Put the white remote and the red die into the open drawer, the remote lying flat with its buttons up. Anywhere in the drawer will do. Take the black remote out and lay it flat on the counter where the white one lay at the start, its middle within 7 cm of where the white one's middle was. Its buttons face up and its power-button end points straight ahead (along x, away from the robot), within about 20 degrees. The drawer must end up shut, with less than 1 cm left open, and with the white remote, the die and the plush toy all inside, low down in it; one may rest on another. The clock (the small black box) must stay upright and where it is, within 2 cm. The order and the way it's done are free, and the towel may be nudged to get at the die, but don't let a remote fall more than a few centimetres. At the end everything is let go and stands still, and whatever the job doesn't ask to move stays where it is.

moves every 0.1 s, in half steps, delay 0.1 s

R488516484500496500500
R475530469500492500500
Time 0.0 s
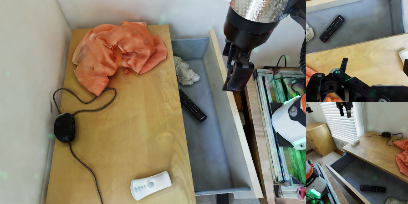C563 R540591315507600500484501401085e654510310

R461548451500488500500
R453558442499486501500
R450564435499486501500
R448564436499488501500
R450562435499488501500
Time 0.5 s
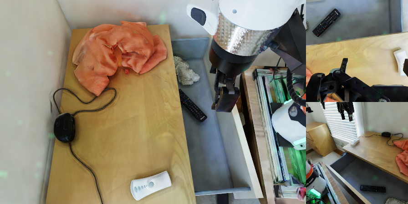C563 R533599307506600501492502400085e647507310

R450562435497488500500
R448560434497488500500
R447558435497488500500
R443556433497488500500
R440556433497488500500
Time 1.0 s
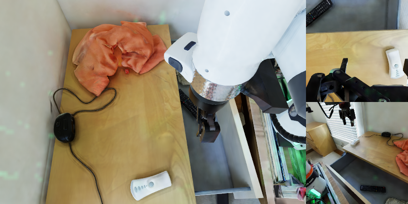C563 R525611296505600502502502400085e634505310

R438556432497488500500
R438556432497488500500
R440556433499488501500
R438556435500488500500
R438558437500488500500
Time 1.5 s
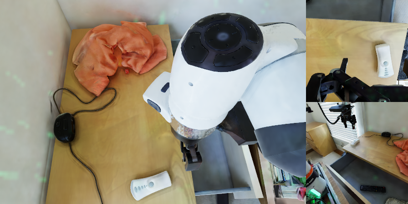C563 R517622284504600501511500401085e619505309

R437560439501488501500
R438564440501488501500
R439568442501488501500
R443572446501488501500
R447578451501488501500
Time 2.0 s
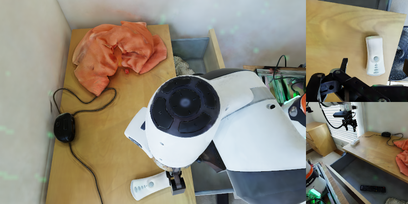C563 R508634273503600501520500402085e603507307

R454580458501488501500
R461576465500488500500
R467564473500492500500
R473552482501492501500
R477542486501494501500
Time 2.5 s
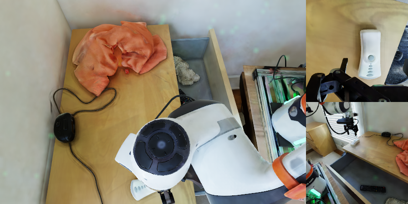C563 R503648267503600501528500404085e590513305

R481534491
R483528491501496501500
R483524493
R485516495
R486514496501498501500
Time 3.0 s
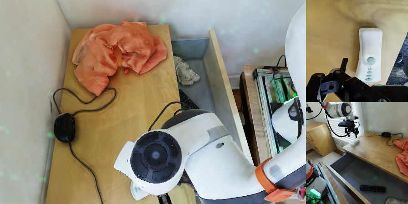C563 R502654266503600501531500405085e584516304

R486516496
R487518498503496503500
R487518498
R487514498
R487508501
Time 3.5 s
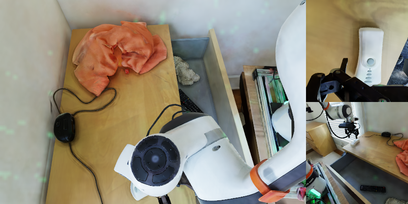C563 R502657265503600501532500405085e582517304

R487502501
R487500501
R487500501
R487500501
R490500501
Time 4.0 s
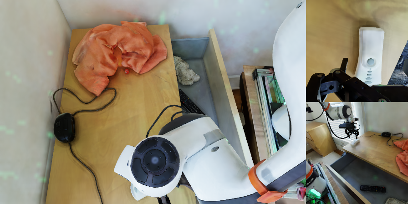C563 R501658265503600501533500406085e581517304

R493500501
hold
hold
hold
hold
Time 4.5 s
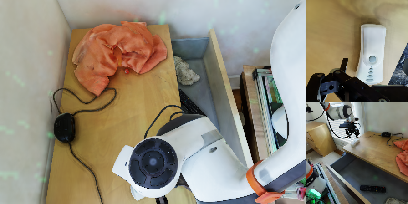C563 R500658265502600502533501405085e581518303

hold
R493522495500502500500
R485538492500506500500
R482542489
R485548492
R489546494
R492540497
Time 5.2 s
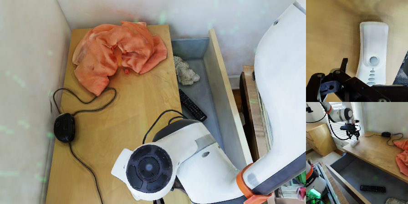C563 R498664264502600502530501405085e577521302

R494534497
R496526498
R496516498
R496514498
R497514500
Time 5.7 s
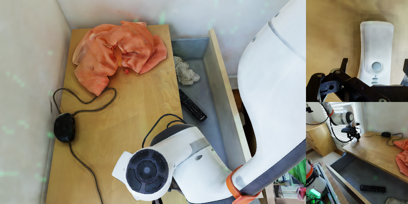C563 R498670264502600502530501405085e573524302

R499516499
R499518499
R499512499
R499508499
hold
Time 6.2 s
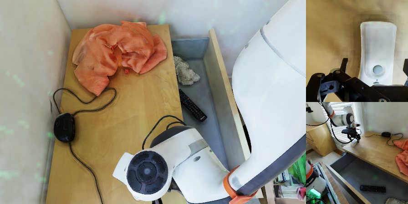C563 R498672264502600502530501405085e571525301

hold
hold
hold
R499500499499500501460
R500500500499500501460
R500500500500500500460
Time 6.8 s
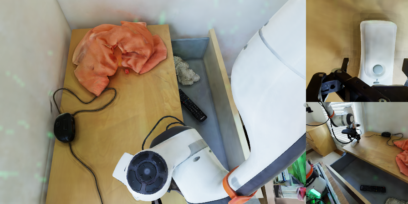C563 R498672264502600502530501405078e571526301

R501500501500500500460
R501500501500500500460
R501500501500500500460
R503500500500500500460
R503500500500500500460
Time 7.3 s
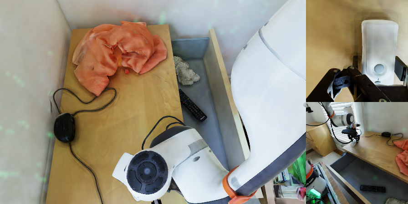C563 R497672264502600501530501405056e571526301

R504472502499514499490
R506446503499526499490
R524422511499538499490
R544404519500546497490
R575414532500548497490
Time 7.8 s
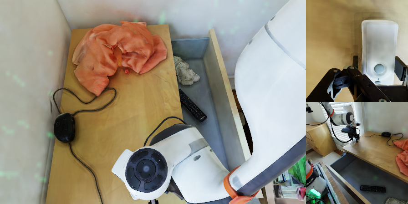C563 R497667264501600500515500401056e575523302

R598430540502550496490
R615452547502548496490
R619468549500548497490
R616474548500548500490
R612478547499550501490
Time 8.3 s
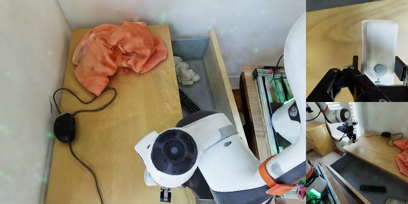C563 R510662270503600501488501401056e586515303

R610476544499550501490
R608476542499550501490
R607476544500548503490
R605476542500548503490
R604480544500548503490
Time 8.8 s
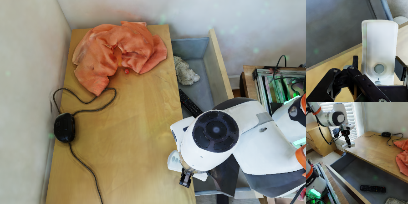C563 R530662278504600500455502411056e598509305

R604486544498550504490
R598498543498550504490
R594510542498550504490
R584528537500548503490
R575544532500548503490
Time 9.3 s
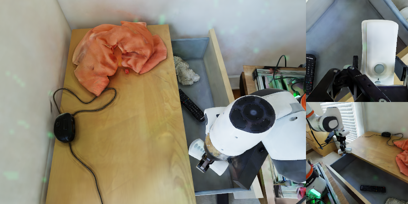C563 R545664285504600499432502426056e606507307

R557560524500548503490
R543576518499550501490
R528590510500550500490
R515600508499548499490
R508608503500548497490
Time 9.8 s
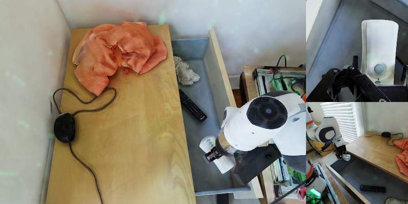C563 R554675289501600498413500451056e596510305

R501610501500548497490
R494612500500548497490
R492614500500548497490
R493614498500546497490
R495614494500544497490
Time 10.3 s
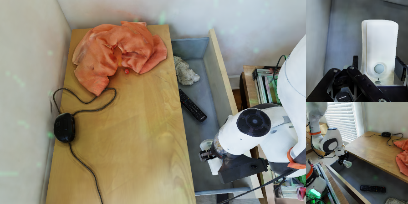C563 R556693290500600498402500478056e573525299

R496614493500532497490
R496614493499520499490
R495608494499510499490
R495600494499506499490
R493582495
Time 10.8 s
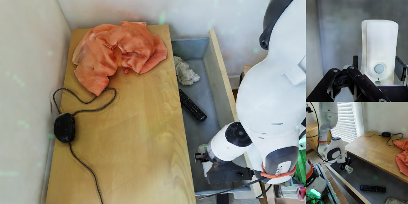C563 R556712289501600499400501492055e557545295

R493568495
R493554498
R493544501
R493536501
R494530503
